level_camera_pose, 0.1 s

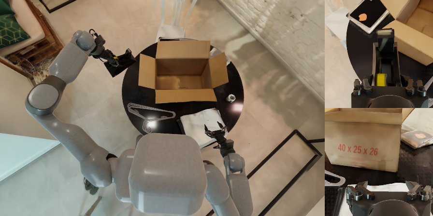R 325 1051 217, -17 57 80, 98 0 21, 89. L -282 887 588, 36 90 23, 55 0 -84, 64. Camera 1251, 0 95 30, 100 0 0
R581763304483557580598500521089 L430722397536590523555500416064

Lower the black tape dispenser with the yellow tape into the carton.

L436714396536591519548500413023
